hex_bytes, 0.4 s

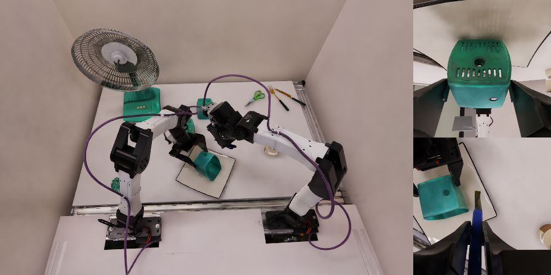R 56 767 488, -32 81 48, 74 -9 66, 13. L -34 882 474, 37 90 -23, 55 -1 83, 78. Camera 964, 0 84 55, 100 0 0

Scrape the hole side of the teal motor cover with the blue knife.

8137248A79526C2704FFF800800800800800800566
